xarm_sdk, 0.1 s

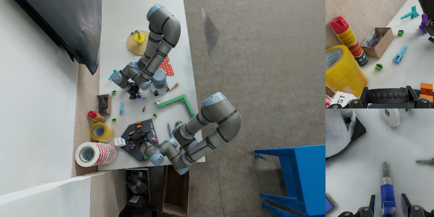R 202 -289 52, -28 22 -93, 60 80 1, 40. L 348 17 212, 31 -76 -57, -94 -17 -28, 57. Camera 219 244 1429, -11 -24 -96, -91 42 0
right.set_servo_cartesian([202.2, -289.2, 52.2, 179.3, -21.2, 143.7])
right.set_gripper_position(392)
left.set_servo_cartesian([348.3, 17.2, 212.4, -153.6, -50.5, -100.5])
left.set_gripper_position(549)

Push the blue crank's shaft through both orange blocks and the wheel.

right.set_servo_cartesian([199.7, -286.9, 45.2, 179.3, -21.2, 143.7])
right.set_gripper_position(390)
left.set_gripper_position(159)
